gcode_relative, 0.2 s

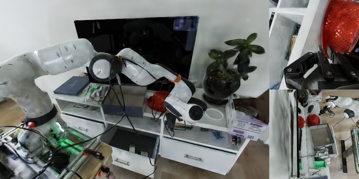R 540 -513 540, 66 39 -65, 50 42 76, 18. Camera -185 -631 1190, 72 43 -55, 48 -88 -7

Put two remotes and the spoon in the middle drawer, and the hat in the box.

G91 G1 X13.9 Y10.7 Z-10.5 A0.0 B-0.1 C-0.1 S18.5
